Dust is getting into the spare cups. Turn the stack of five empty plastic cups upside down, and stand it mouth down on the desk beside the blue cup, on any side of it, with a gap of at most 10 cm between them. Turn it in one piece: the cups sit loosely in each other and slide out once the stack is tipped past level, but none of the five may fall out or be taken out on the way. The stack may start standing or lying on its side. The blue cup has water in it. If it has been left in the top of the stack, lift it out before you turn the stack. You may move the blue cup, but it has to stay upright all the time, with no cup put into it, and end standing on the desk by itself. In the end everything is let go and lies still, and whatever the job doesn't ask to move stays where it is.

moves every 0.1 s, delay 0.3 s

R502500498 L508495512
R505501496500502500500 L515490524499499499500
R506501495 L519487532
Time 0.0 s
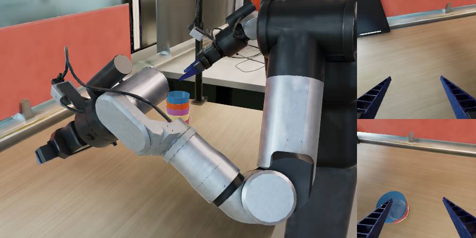C522 R502599591418555515518500598104e619574567 L436601447438556555565498576104e532590390

R504500496499501501500 L513489522
R504501497499502501500 L513491521500500500500
R506501496 L516490525
R507502494500502500500 L520487533500501499500
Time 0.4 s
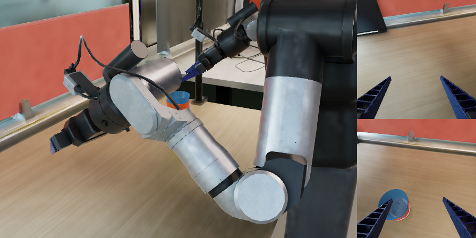C522 R504599590418555516520500598104e621575565 L443598457438557554564498576104e531592394

R505501497 L513491522
R504502496499501501500 L513491522
R506503495499502501500 L517492526
R508503494 L520489533501502500500
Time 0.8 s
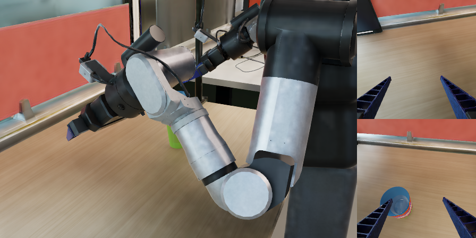C522 R506599588418555518522501597104e623576563 L449594466438559553564498577104e528593400

R505501495 L513492522e488497505
R506502496500502501500 L513493522500502500500e487495502
R508503495 L517494526500502500500
R509505493500502501500 L520492532501503500500
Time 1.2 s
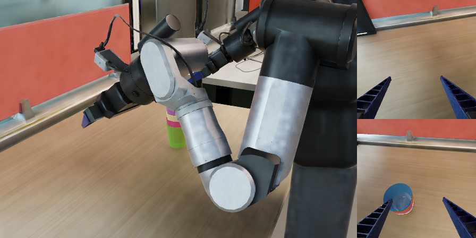C522 R508601586418554519524502597104e625578559 L455591476439559553564496577104e525594406

R505503496 L514495522
R506505493499501501500 L514495523501503500500e487495504
R508506492 L517496527501504500500e485494505
R510508491500502501500 L519496531500505501500
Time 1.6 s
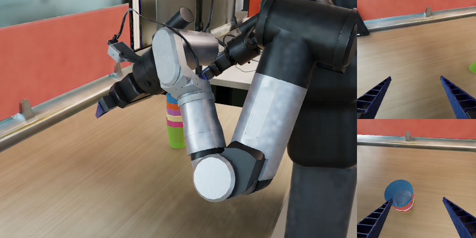C522 R511602584418553522527502596104e629579555 L461589486441559554565496576104e520593410

R506505494 L513498521
R506506492 L513499522501504500500
R508507492500501502500 L516500527502505501500e492496505
R510510490 L519500532503506501500e490495505
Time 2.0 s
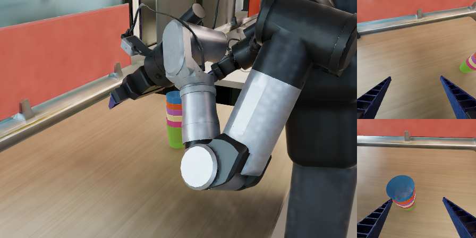C522 R514604581418552524529502596104e632580549 L468588496443559558569495572104e517591414

R508508493 L512500521501505501500
R507508493501501501500 L512502521502506501500
R509510491501501502500 L515503528503508501500
R511513488500501502500 L519506531502509501500e497498504
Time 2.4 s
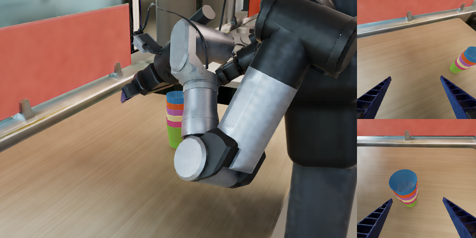C522 R517607579417550525530503595104e636581543 L473588506446557563573494568104e515591417

R508509493 L512504521502506501500e494496501
R507511492500500502500 L511505521502508502500
R508512492501500503500 L514507527503511502500
R511518490500501502500 L516510529504512502500
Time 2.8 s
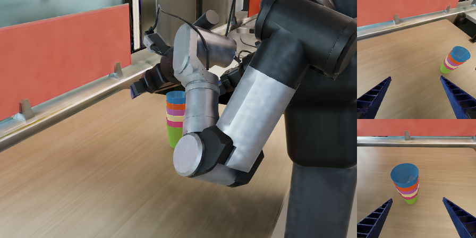C522 R521611576416548527532502595104e640580534 L480589518453553571581492559104e515591419

R509517490501500502500 L515512529504512503500
R509518490501500502500 L515515528504513503500
R508515493 L511512521503511502500
R507516493500500502500 L510513521503512502500
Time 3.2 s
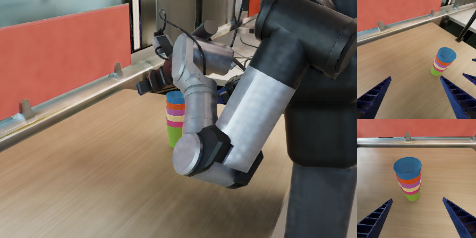C522 R523616572414543528532502595104e644578528 L486592530465546581590492543104e514590418

R506516492502500503500 L512513527505515504500
R506514493 L506510517503509503500
R504512494500499502500 L505510514502508502500
R503511495501499503500 L509508518504511503500
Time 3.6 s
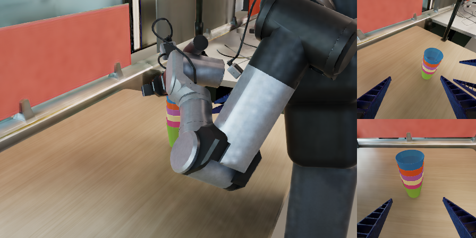C522 R526622569412538529532501595104e646576524 L492597541481539590597494523104e513589417

R504514495 L506511516503510503500
R502508496 L503507510501506502500
R501506497501499501500 L501505508501505502500
R501506497 L503504509502506502500
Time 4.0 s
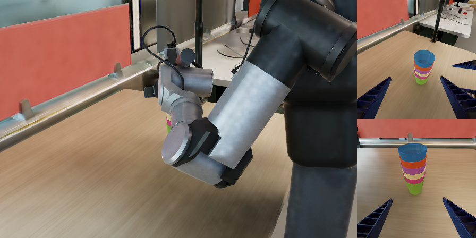C522 R527625568411536529531501595104e647575523 L495600547491534593599496512104e509587418

R502508497 L502506508501505502500
R501505498500500501500 L502505506501504501500
R501504498 L501504505501504501500
R500504498501499501500 L501503505501503501500
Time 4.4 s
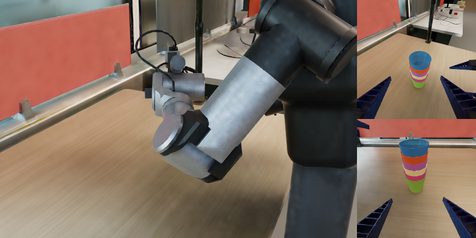C522 R528628567411535528530500595104e648575523 L497602551499532595600498502104e505584419

R500504498 L501503505501503502500
R500504498 L502503505501504502500
R500503498 L500503504
L499502502
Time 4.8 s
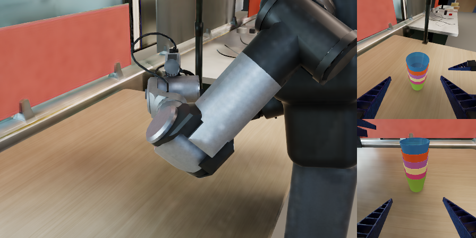C522 R528630566410533528530500595104e648575524 L498603553503530595600499497104e502581421

L500500500
hold
hold
hold
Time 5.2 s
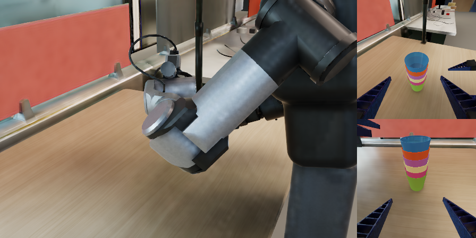C522 R528630566410533528530500595104e647575524 L498604554505530595600500495104e500580423

hold
L501505514
L502511528
L503510523
L501510521
L500510525
L501509524
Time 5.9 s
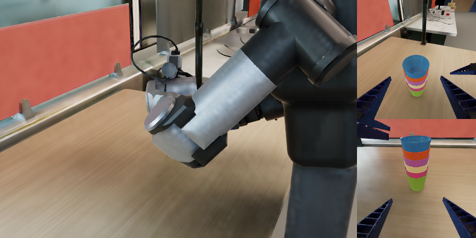C522 R528630566410533528530500596104e647575524 L499606562505529595600500495104e501580429

L500506512
L500505510
L501505512
L501504512
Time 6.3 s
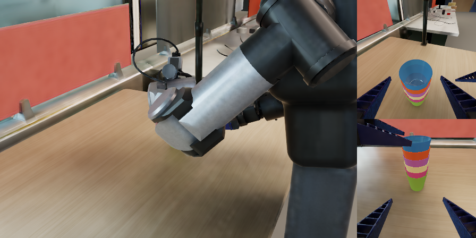C522 R528630566410533528530500596104e647575524 L499609570505529595600500495104e502578438

L500504509
L500503507
L501503506
L501503506e497492508
